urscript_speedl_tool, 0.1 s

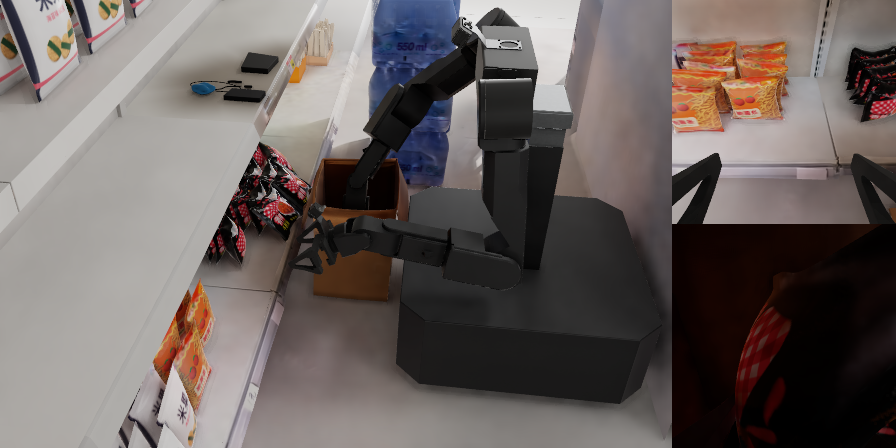R 56 1286 1745, -1 100 0, -99 -1 13, 44. L -90 1008 1358, -91 41 12, 14 1 99, 100. Camera 1371, 0 56 83, 100 0 0

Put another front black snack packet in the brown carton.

speedl(in_tool([-0.002, -0.007, 0.002, 0.00, 0.00, 0.00]), a=5) # right
rq_move(149) # right
speedl(in_tool([0.000, 0.000, 0.000, 0.00, 0.00, 0.00]), a=5) # left
rq_move(1) # left
